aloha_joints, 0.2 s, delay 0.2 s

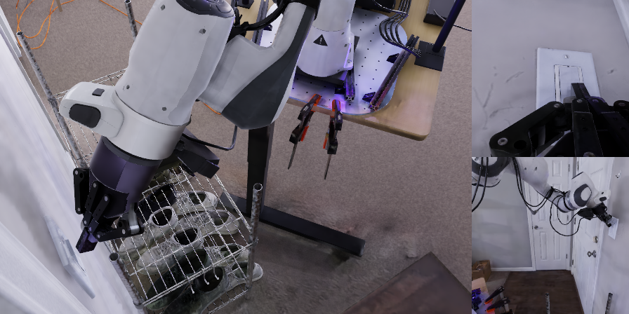R joints 8 26 -20 -94 -10 157 29, 805 -141 348, 57 -29 -77, 45 89 0, 0. Camera 947 127 863, -54 -22 -81, -38 93 0
[0.144, 0.461, -0.343, -1.647, -0.166, 2.745, 0.502, 0.00]

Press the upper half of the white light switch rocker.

[0.122, 0.483, -0.326, -1.612, -0.145, 2.735, 0.478, 0.00]
